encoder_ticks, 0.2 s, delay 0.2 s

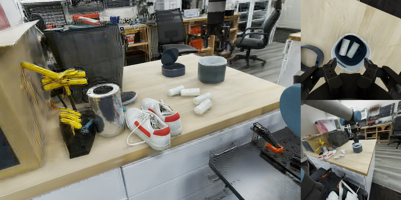R joints -199 -69 92 -113 -90 52, 625 -79 172, 0 -1 -100, -95 -31 0, 70. Camera -99 564 390, 82 -33 -47, -41 -91 -7
-220,1266,3092,760,1020,2644,70

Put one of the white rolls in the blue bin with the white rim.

-223,1251,3074,790,1025,2642,85
